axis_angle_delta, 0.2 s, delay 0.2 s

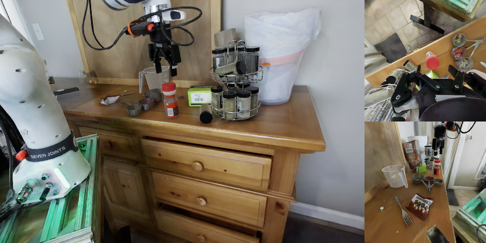R 388 118 167, 1 0 -100, -36 93 -1, 88. Camera 212 -599 351, 26 85 -46, 94 -33 -9

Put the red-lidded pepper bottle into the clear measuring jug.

position: 0.4 -0.1 -5.0; rotation: -0.21 0.88 -0.42 0.4; gripper: 8.7
